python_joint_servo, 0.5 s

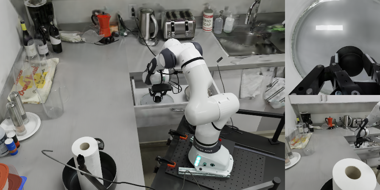R joints -43 58 -6 -94 10 152 6, 429 -491 -138, 0 0 -100, 87 49 0, 46. Camera -77 952 1165, 31 -71 -64, -92 -40 0
arm.servo_j([-0.754, 1.004, -0.103, -1.642, 0.173, 2.652, 0.098])
arm.gripper.move(0.046)

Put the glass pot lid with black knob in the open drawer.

arm.servo_j([-0.753, 0.998, -0.103, -1.651, 0.174, 2.655, 0.097])
arm.gripper.move(0.064)
